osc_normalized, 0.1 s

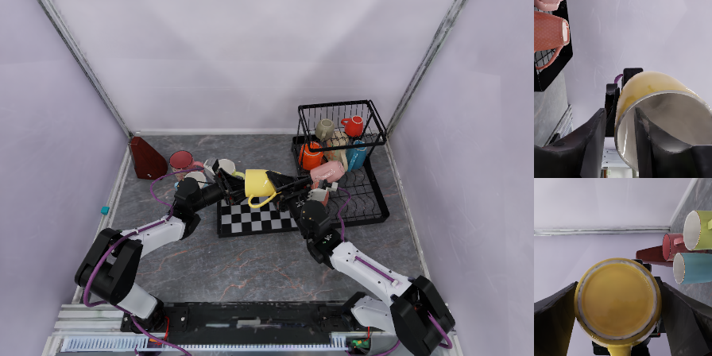R 338 -56 275, 93 38 -3, -3 -2 -100, 74. L 341 6 238, 48 -88 1, 3 2 100, 26. Camera -94 -40 981, 53 0 -85, 0 -100 0

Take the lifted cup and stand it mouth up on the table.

[0.000, 0.000, 0.000, 0.000, 0.000, 0.000, -0.14, -0.001, 0.001, -0.003, 0.000, 0.000, 0.000, 0.45]
